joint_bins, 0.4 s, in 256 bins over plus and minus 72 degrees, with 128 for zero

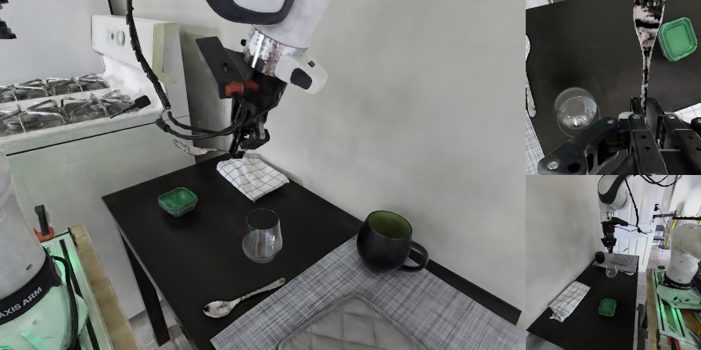R joints 16 -18 -30 -141 9 113 0, 382 -37 255, -16 33 -93, 31 91 27, 8. Camera 107 -437 495, 55 65 -52, 77 -64 1

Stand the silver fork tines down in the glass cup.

129 143 139 145 108 109 184 0
